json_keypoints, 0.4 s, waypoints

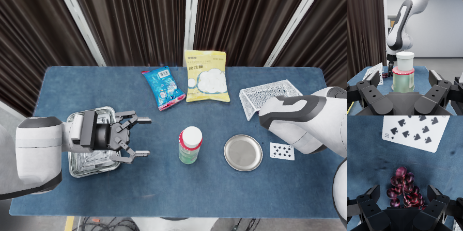R 524 -379 22, 17 2 -98, -11 99 0, 80. L 399 87 233, 3 -100 0, -100 -3 0, 85. Camera 200 -1 863, 39 3 -92, 3 -100 -2
{"right": {"points": [502.9, -380.5, 140.2, 529.4, -428.2, 22.2, 518.3, -328.9, 21.9]}, "left": {"points": [395.5, 206.7, 233.6, 346.5, 85.3, 233.2, 451.4, 88.3, 232.9]}}

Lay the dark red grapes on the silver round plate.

{"right": {"points": [503.3, -379.5, 139.7, 527.4, -407.1, 21.6, 520.8, -347.8, 21.5]}, "left": {"points": [395.4, 206.7, 233.7, 346.3, 85.3, 233.1, 451.3, 88.2, 232.8]}}
